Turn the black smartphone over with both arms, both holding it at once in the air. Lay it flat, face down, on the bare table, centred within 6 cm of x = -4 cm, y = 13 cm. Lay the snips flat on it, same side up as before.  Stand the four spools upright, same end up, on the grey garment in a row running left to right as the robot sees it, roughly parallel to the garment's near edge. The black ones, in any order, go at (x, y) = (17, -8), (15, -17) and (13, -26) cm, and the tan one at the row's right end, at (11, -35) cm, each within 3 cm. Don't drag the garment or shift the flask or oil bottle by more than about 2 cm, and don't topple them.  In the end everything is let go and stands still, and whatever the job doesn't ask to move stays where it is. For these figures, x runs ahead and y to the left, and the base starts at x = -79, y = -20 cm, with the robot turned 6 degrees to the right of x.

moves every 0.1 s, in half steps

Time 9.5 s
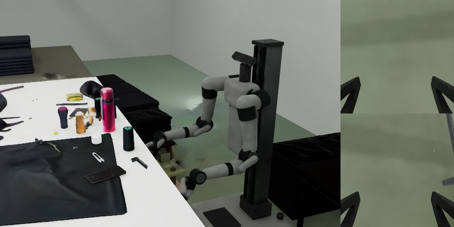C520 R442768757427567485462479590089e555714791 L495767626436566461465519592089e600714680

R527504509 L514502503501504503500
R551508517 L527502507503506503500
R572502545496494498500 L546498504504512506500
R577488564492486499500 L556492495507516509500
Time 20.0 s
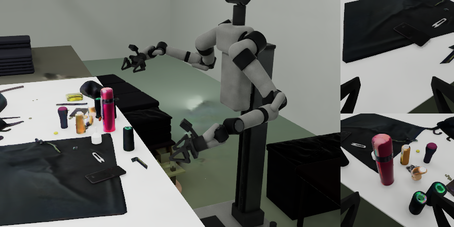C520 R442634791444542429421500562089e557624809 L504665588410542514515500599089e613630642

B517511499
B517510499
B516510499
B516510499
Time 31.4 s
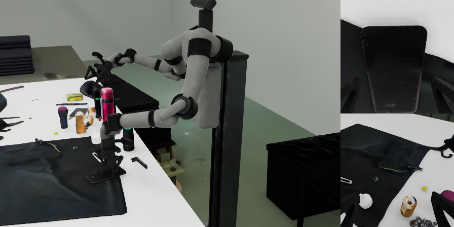C520 R400634739442542430423500564089e516624754 L439698619501600499558499419089e516617589

L501512503
L496508501
L497510503
L497510501
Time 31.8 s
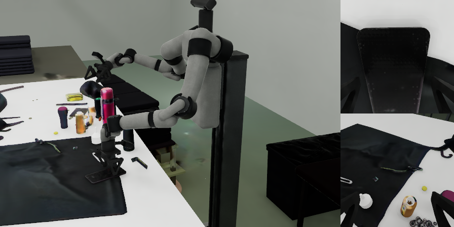C520 R400634739442542430423500564089e516624754 L439700618500600498559498419089e516618590

L499510502
L499512504
L501512504
L502508505
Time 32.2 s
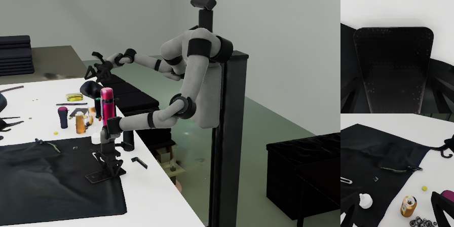C520 R400634739442542430423500564089e516624754 L439702618500600498559498419089e515618591

L501504504
L501506503
L501506503
L503506503
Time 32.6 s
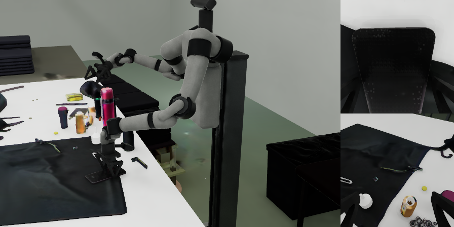C520 R400634739442542430423500564089e516624754 L439703618500600498559498419089e515618592

L501506503
L501506503
L501506503
L502506505
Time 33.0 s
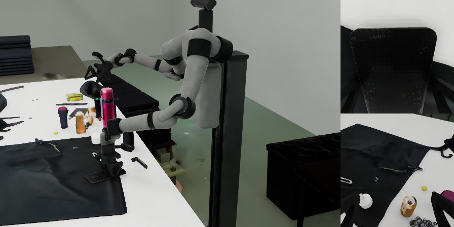C520 R400634739442542430423500564089e516624754 L438704618500600498559498419089e514618592

L502506505
L502506505
L500500500500500500500
hold
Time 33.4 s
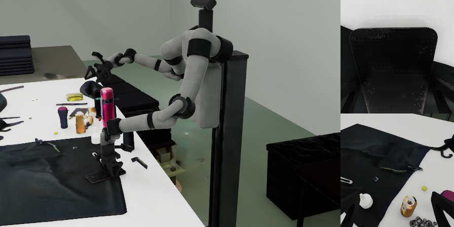C520 R400634739442542430423500564089e516624754 L438704618500600498559499419089e514618592

hold
hold
L500498500
L500496500
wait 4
L502498501500500500475
L502498501500500500475
L502498501500500500486
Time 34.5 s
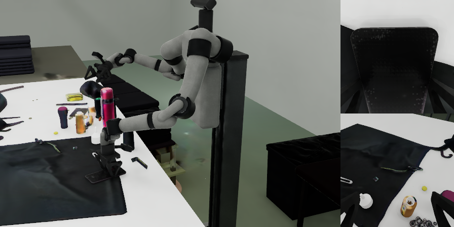C520 R400634739442542430423500564089e516624754 L438704618500600498558499419078e515618592

L502498501500500500486
L500498500500500500486
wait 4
R507500486500496500500 L500472500503498499490
R514500469500490500500 L500444500
R524504447502482501500 L497440501517492500490
R528506434500478500500 L491448497532484499490
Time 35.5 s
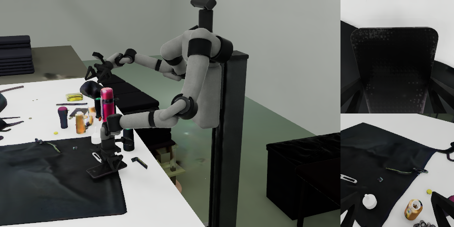C520 R402634733447542427419499558089e517624754 L439696620501600508561505421078e517617589

R535510417501472498500 L495458490539480497490
R538508414500472500500 L499460496540480495490
R539508412500470500500 L500460500540482495490
R539508412498470499500 L499460502540482495490
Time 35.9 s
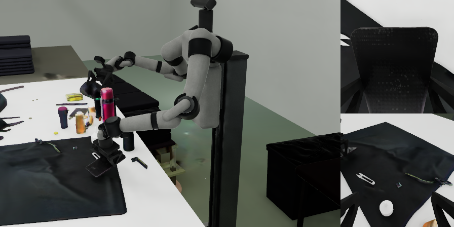C520 R409636716461543418409499542089e518624754 L438688620502594535572523434078e519616585

R539508412500470500500 L500460500539480497490
R539506412500470500500 L497458501541480498490
R539506412501470498500 L500460500542482496490
R538506414500470500500 L500458500542482496490
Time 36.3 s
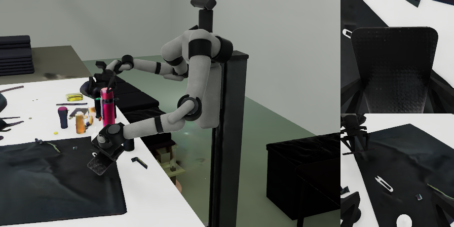C520 R417638699479542412403501524089e517624755 L439681621498580560581537454078e522617584

R536500413501470503500 L503458499539482497490
R537502416500470500500 L505458498539482497490
R535502415501470503500 L508460496540480495490
R535502417501472503500 L509462493538480495490
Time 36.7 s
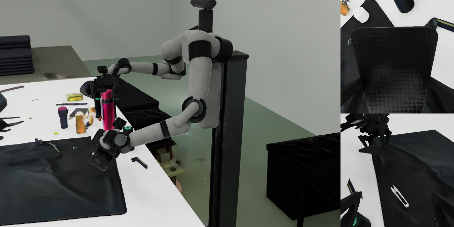C520 R424640682497542409400501504089e512622755 L440673621491560580587544477078e526618582

R535500417501472503500 L512464491538480495490
R532498418501472503500 L511460493540482495490
R531498422501474503500 L515462493540482495490
R527496427501476504500 L521466490540480495490
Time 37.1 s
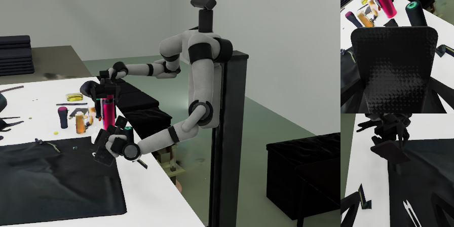C520 R432641666515542410401502485089e504620754 L443667620482536592590544501078e532621581

R525496432501476504500 L526470488540480495490
R522496434499476504500 L524474487540480495490
R522498434499478504500 L524474487540480495490
R525498430499478502500 L524470487541478498490
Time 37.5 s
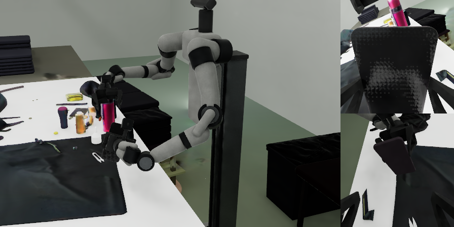C520 R438643652529543414405501469089e496619750 L448662619470510595590536524078e541624581

R527498425499474502500 L526472486541478498490
R526500422499474502500 L529474485540480495490
R529506421497472503500 L526474486540480495490
R533514421497472503500 L528474487539480497490
